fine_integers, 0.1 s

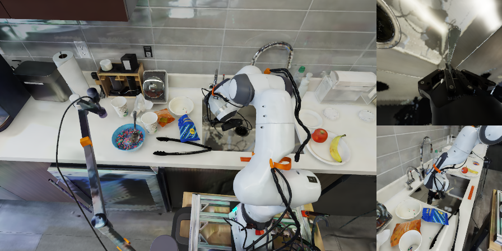R 601 152 51, 17 32 -93, -57 80 17, 9. Camera -267 249 1131, 62 5 -78, 8 -100 0
60111,15170,5150,-8273,27376,3799,930

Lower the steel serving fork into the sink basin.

60887,13973,3825,-7965,27307,3271,0
